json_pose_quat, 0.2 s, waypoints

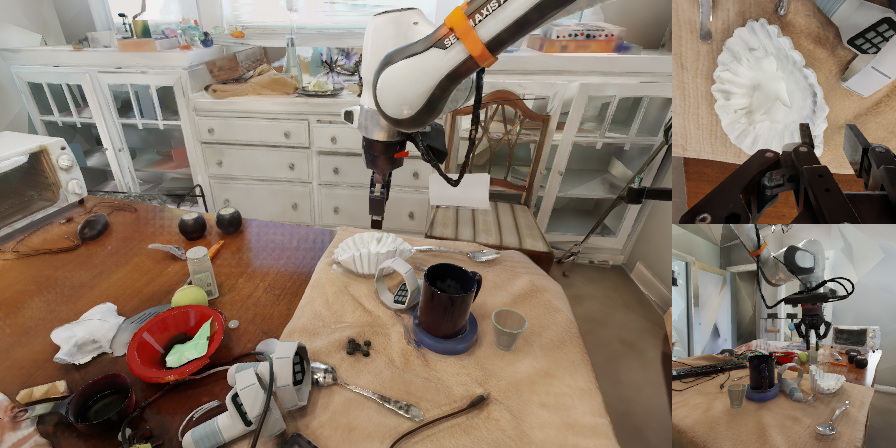R 639 -35 153, 4 -3 -100, -33 94 -4, 30. Camera 384 532 507, 45 -73 -51, -85 -52 -1
{"arm": {"position": [0.639, -0.035, 0.153], "rotation": [0.017, -0.170, 0.985, -0.018], "gripper": 0.030}}

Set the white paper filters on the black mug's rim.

{"arm": {"position": [0.646, -0.028, 0.140], "rotation": [0.001, -0.187, 0.982, 0.001]}}
